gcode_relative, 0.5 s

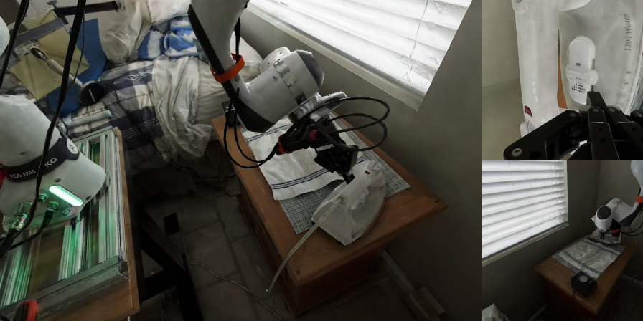R 600 -269 344, 20 -68 -70, -21 67 -71, 0. Camera 276 -504 832, 18 65 -73, 90 -42 -15

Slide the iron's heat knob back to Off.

G91 G1 X-9.0 Y-4.7 Z-2.1
